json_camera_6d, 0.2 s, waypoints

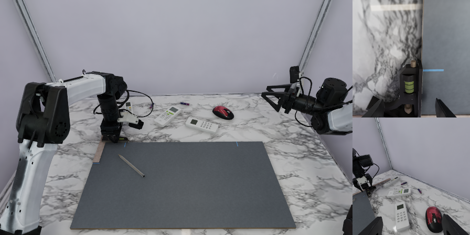R 320 -89 781, -82 -37 44, 56 -39 73, 67. L -233 68 876, 2 76 65, 0 65 -76, 57. Camera 656, -1 -76 -65
{"right": {"position": [0.320, -0.089, 0.781], "rotation": [0.101, -0.846, -0.524, 0.564, -0.385, 0.730], "gripper": 0.067}, "left": {"position": [-0.233, 0.068, 0.876], "rotation": [1.000, -0.014, -0.014, -0.002, 0.649, -0.761], "gripper": 0.057}}

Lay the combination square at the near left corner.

{"right": {"position": [0.320, -0.089, 0.781], "rotation": [0.101, -0.846, -0.523, 0.564, -0.384, 0.730], "gripper": 0.068}, "left": {"position": [-0.233, 0.079, 0.884], "rotation": [1.000, -0.004, -0.012, -0.007, 0.652, -0.758], "gripper": 0.058}}
